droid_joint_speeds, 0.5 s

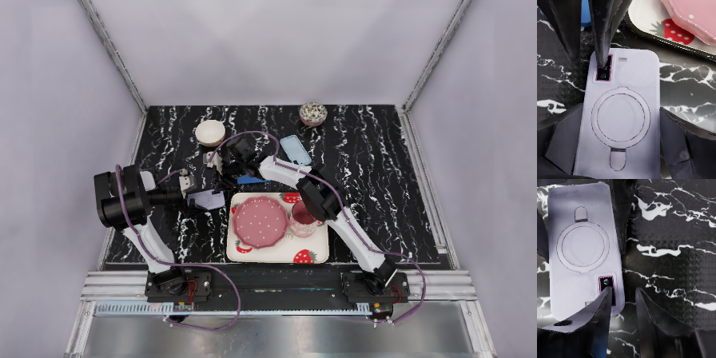R joints 47 146 115 -13 -42 -30, 341 216 38, -13 85 -51, 99 13 -4, 24. L joints 19 109 49 -38 66 97, 291 260 24, 24 -88 -41, -96 -28 3, 76. Camera -171 15 976, 50 1 -87, 0 -100 -1

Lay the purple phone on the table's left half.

[0.00, 0.02, -0.01, 0.03, 0.00, 0.00, 0.74, 0.00, -0.02, 0.01, -0.04, 0.00, 0.00, 0.61]
